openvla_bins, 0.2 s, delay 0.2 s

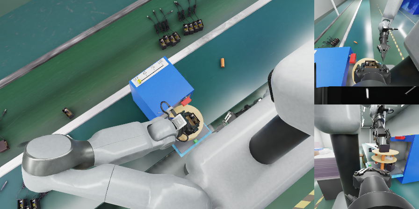R 250 124 1132, -86 50 9, -47 -85 24, 0. L 155 61 1061, 51 -14 85, 58 79 -22, 51. Camera 1242, 1 -28 -96

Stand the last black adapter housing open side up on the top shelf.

128 128 128 128 128 128 0 128 128 128 128 128 128 184
